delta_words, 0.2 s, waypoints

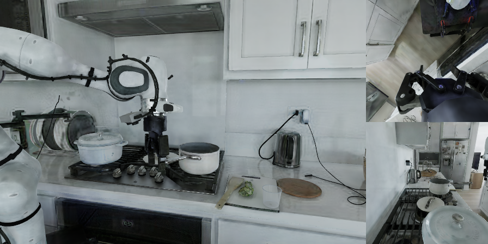R -87 263 687, 1 99 -17, -46 15 88, 87. Camera 468, 0 17 99, 100 1 0

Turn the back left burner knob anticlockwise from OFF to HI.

R left 7 away 9 ccw 1 close 40
